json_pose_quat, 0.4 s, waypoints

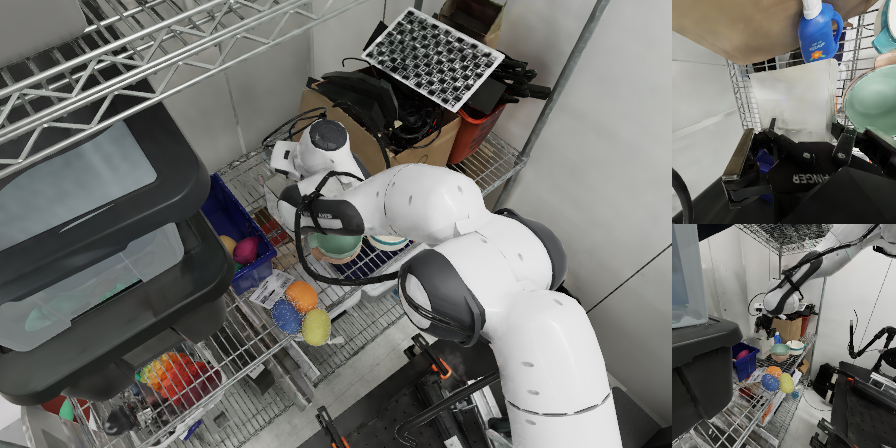R 807 -85 131, 37 1 -93, -93 -1 -37, 88. Camera 181 236 1098, 44 -30 -85, -56 -83 1
{"arm": {"position": [0.807, -0.085, 0.131], "rotation": [0.137, -0.699, 0.689, -0.131], "gripper": 0.088}}

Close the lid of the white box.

{"arm": {"position": [0.805, -0.084, 0.131], "gripper": 0.089}}
